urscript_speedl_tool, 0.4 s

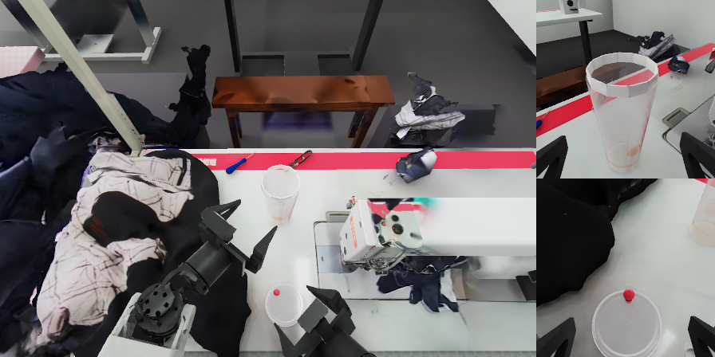R 43 543 32, -57 56 59, 72 -1 70, 88. L -35 460 184, 62 19 76, 78 0 -63, 89. Camera 621, -2 86 51, 100 2 0

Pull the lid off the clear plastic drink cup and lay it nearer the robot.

speedl(in_tool([0.004, -0.005, -0.012, 0.00, 0.00, 0.00]), a=5) # right
rq_move(0) # right
speedl(in_tool([0.000, 0.000, 0.000, 0.00, 0.00, 0.00]), a=5) # left
rq_move(1) # left
